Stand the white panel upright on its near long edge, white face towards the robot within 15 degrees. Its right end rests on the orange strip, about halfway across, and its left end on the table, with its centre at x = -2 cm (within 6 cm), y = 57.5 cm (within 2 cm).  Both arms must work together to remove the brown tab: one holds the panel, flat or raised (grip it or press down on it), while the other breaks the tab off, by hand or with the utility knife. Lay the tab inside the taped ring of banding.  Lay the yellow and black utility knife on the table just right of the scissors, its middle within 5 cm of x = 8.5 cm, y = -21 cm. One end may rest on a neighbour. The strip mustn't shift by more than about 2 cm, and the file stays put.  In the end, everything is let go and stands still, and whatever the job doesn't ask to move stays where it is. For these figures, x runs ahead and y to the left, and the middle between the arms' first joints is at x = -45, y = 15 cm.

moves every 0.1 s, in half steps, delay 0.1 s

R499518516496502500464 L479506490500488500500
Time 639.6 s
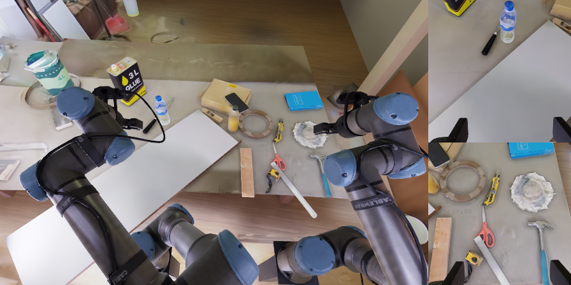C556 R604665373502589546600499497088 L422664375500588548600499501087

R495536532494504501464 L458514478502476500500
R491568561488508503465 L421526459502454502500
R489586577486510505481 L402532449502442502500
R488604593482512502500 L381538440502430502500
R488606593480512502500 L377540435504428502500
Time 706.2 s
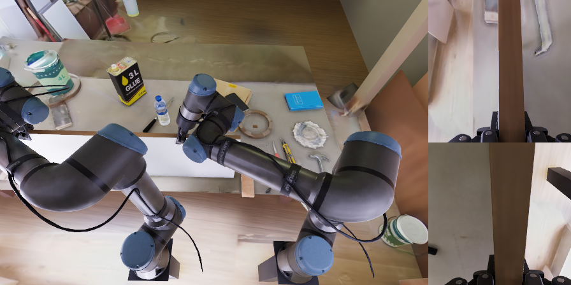C556 R465689379467594500498499400024 L313690383467594500502500600024

R496474502 L494480499500498500490
R498474502502500500490 L496482500
R502478502 L500484500
R504478502 L504486500
R510482501 L508486501
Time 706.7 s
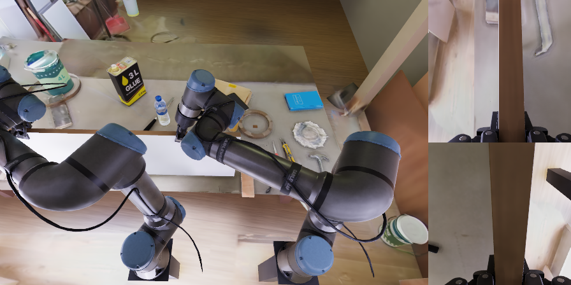C556 R464685379468595500498499400024 L313688383468595500501501600024

R514482501 L512486499502500500490
R518486502 L518490500
R522488502 L520490500
R524490502 L522490500
R526490500 L524490498
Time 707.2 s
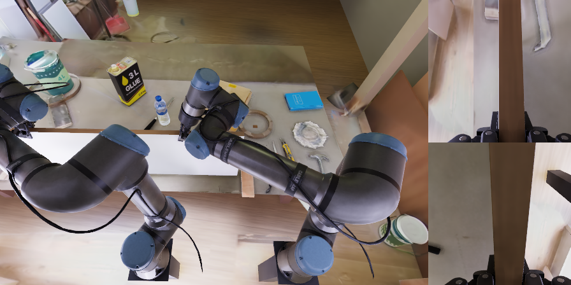C556 R468684379468595500498500400024 L317687383469595500502500600024

R526492500 L524492498
R528492500 L526492498
R526492502 L524492498
R526490502 L524490498
R526490502 L524490500
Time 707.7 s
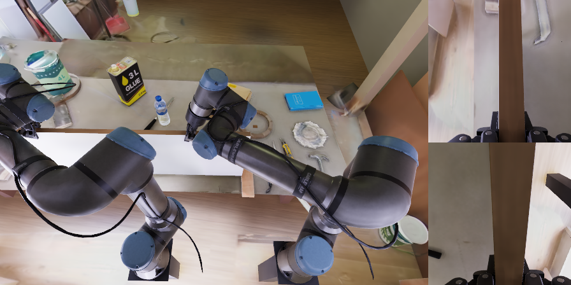C556 R474684379468595500498500400024 L323687383469595500502500600024

R526490500 L524490500
R524492500 L522492498
R520492500 L518492498
R518494502 L516494499
R516496501 L514496499
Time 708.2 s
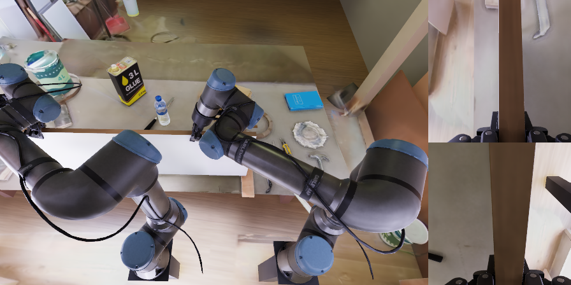C556 R480684379468595500498500400024 L328687383469595500502500600024

R512498501 L510498499
R508498501 L506498499
R504498502 L502498500
R500498502 L500498500
R498498502 L498498500
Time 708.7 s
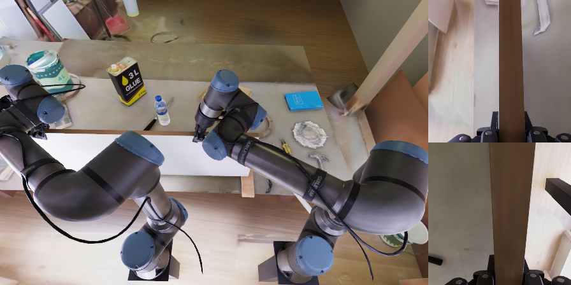C556 R482685379468595500498500400024 L331688383469595500502500600024

R498500502 L496500500
hold
R498498502 L498498500
L498496500
L498496500
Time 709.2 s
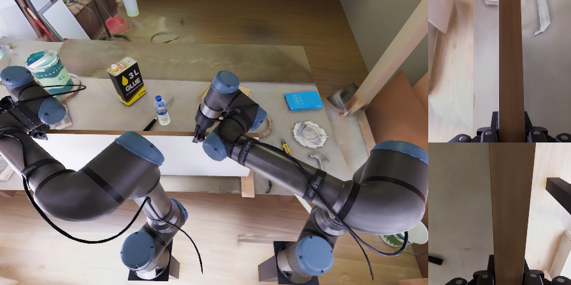C556 R482686379467595500498500400024 L330689383468595500502500600024

L498496498
L498496498
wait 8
R500500500500500498514 L500500500500500500514
R500500500500500498506 L500500500500500500506
R500498500500500498536 L500500500500500500536
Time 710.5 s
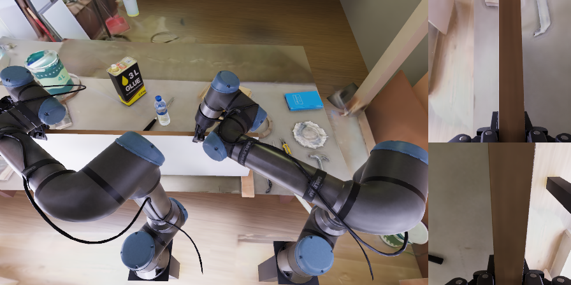C556 R482685379467594501498500400027 L330688382467595501501500600027

R502502498498500500531 L502504500500500500529
R502490498498500500540 L502490500498500498540
R500476498498500500540 L502474500498500498540
R500452500500500498531 L502444502500500500529
R500438500500500500519 L502432502500500500516
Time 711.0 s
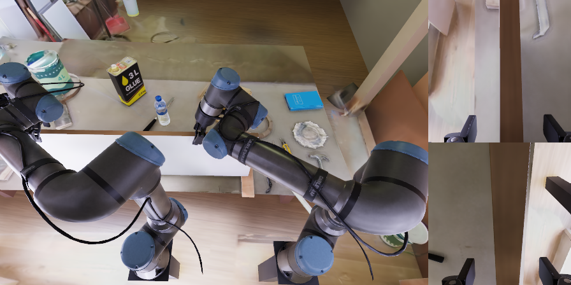C556 R482682379467594500498500400076 L330684382467595500501500600078

R518422502500500496506 L501412490
R534414503501500494500 L500406480
R582438507501500486500 L501428468
R615470512500500480500 L501450464
R641494514500500476500 L502482474
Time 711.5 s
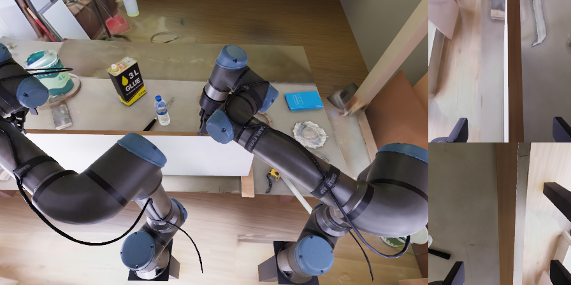C556 R491667380472596501498500400088 L330666379467594500501500600087

R641494514500500476500 L501492490
R641494514500500476500
R643496512498500476500
R629494513500500478500
R620494510500498480500
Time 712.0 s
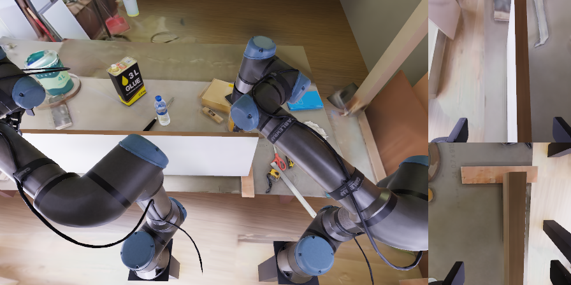C556 R523665383491600500498500400088 L330664376467594500501500600087

R586496509499498486500
R564498507499500490500
R528500502
R512500501
hold
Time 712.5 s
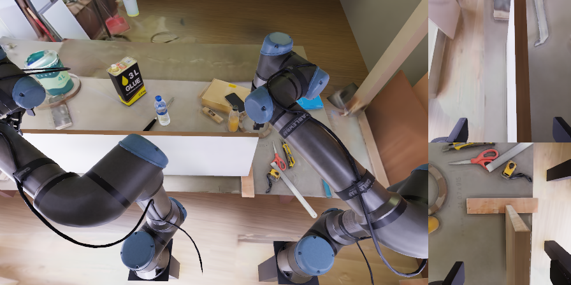C556 R539664385500600500498500400088 L330665376467595500501500600087

hold
hold
hold
hold
hold
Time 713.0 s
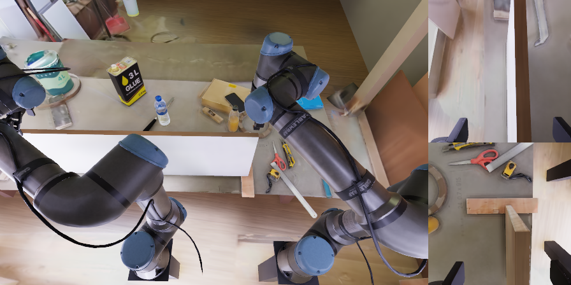C556 R539664385500600500498500400088 L330665376467595500501500600087

hold
hold
hold
hold
hold
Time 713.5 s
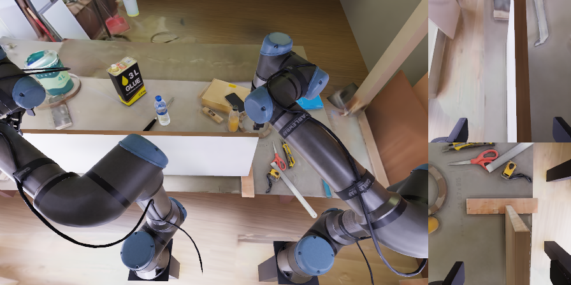C556 R539665385500600500498500400088 L330665376467595500501500600087

hold
hold
hold
hold
hold
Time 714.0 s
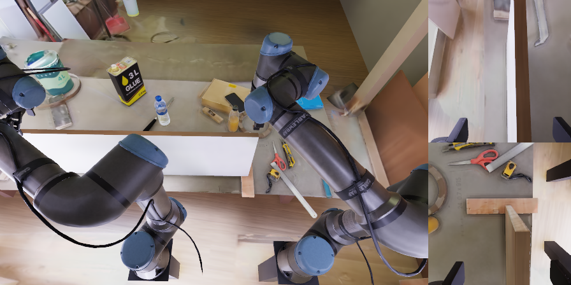C556 R539665385500600500498500400088 L330665376467595500501500600087

done
